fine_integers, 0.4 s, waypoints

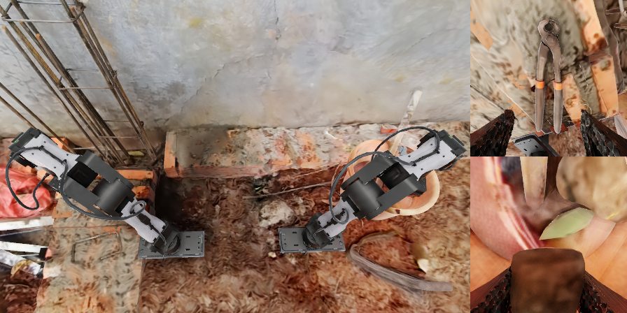R 114 -475 119, -9 2 -100, -35 -94 2, 53. L 168 489 118, -3 -6 -100, 88 -48 0, 66. Camera -177 32 948, 46 -2 -89, -4 -100 0
11423,-47501,11949,30892,-5518,-1470,5282,16826,48938,11768,26666,15867,-965,6557

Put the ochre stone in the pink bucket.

11840,-47804,8974,31058,-5532,-1110,4732,16824,48941,11784,26676,15860,-980,6606
